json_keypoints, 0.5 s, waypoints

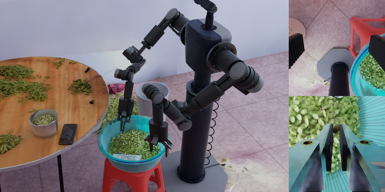R 521 3 -120, 24 17 -96, 86 -49 13, 8. L 453 418 30, -5 2 -100, 66 -75 -5, 75. Camera 919 1472 1157, -29 -77 -56, -94 35 0
{"right": {"points": [492.2, -17.4, -5.6, 508.8, 9.8, -122.1, 532.6, -3.8, -118.6]}, "left": {"points": [458.9, 416.0, 150.0, 484.4, 382.5, 28.0, 421.4, 453.2, 32.3]}}

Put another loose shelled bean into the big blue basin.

{"right": {"points": [459.7, -3.1, -54.0, 474.8, 25.4, -170.3, 498.4, 14.1, -167.1]}}
